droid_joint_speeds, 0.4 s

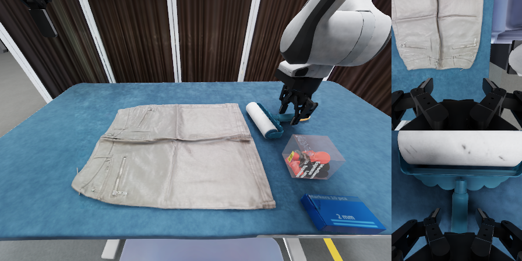R joints -9 28 2 -126 0 152 -154, 548 -314 26, -1 2 -100, 98 21 -1, 60. L joints 1 -40 0 -154 0 113 44, 331 253 310, 0 1 -100, -100 -3 0, 85. Camera 84 -10 361, 74 4 -67, 5 -100 -1

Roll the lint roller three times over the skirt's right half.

[-0.02, 0.00, 0.02, 0.00, -0.02, 0.00, 0.01, 0.29, 0.00, 0.00, 0.00, 0.00, 0.00, 0.00, 0.00, 0.00]
